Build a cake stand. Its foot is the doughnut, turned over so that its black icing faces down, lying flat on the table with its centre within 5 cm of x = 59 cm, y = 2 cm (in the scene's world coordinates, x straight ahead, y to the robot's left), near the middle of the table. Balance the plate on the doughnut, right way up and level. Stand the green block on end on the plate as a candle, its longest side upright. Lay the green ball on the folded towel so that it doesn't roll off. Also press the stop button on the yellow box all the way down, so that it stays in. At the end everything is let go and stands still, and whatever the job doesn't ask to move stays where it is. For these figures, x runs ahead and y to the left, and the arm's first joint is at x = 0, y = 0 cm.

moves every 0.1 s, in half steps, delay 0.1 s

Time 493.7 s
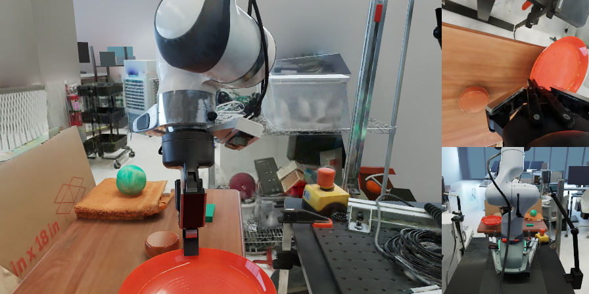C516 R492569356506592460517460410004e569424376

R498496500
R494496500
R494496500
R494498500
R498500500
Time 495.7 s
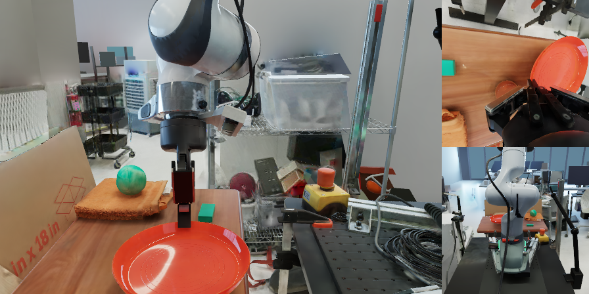C516 R486568377503592461505461408004e567426382

R474512575496508500496
R470512584496510500496
R476512569498508502496
R474514569498508502496
R475516563498506502496
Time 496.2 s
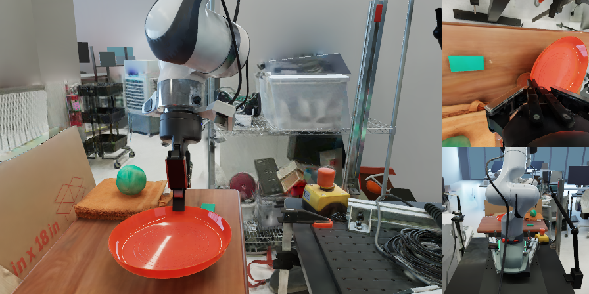C516 R482569391500592461498461408004e565429386

R475516561498506500496
R477516557496506500496
R484514539
R486518533
R487520525498500502496
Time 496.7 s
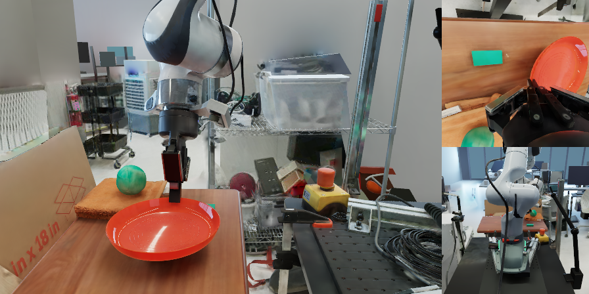C516 R479570400498592460493460409004e563432390

R487522523
R489520523498500502496
R493524516
R495526512
R496528506
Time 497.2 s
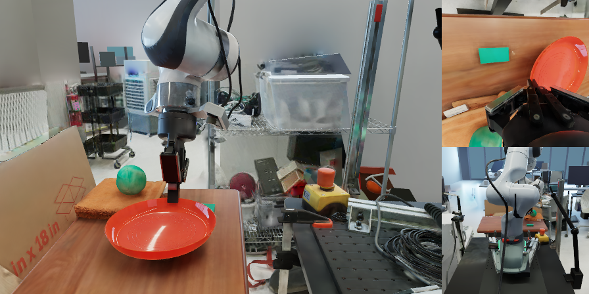C516 R478572403498592460492460409004e562434391

R494526504
R494524504
R492518504
R492514504
R492512504
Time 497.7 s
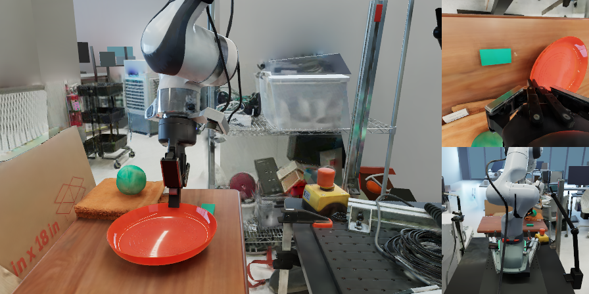C516 R478574403499592460492460409004e561436392

R492512504
R494512504
R494510502
R494508500
R494504498
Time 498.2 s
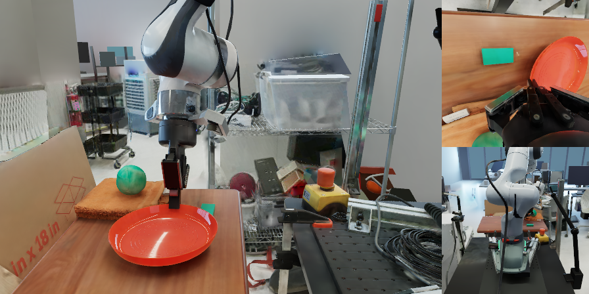C516 R478575404499591460493460409004e560436392

R494504498
R496502498
hold
hold
hold
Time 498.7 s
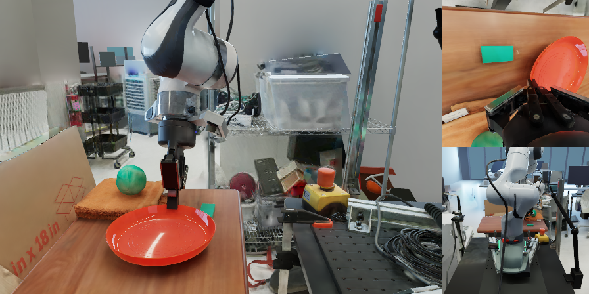C516 R477575404497591459493459409004e560437393

hold
hold
R502502500500500498540
R502502500500500498540
R502502500500500500540
R500498500500500500538
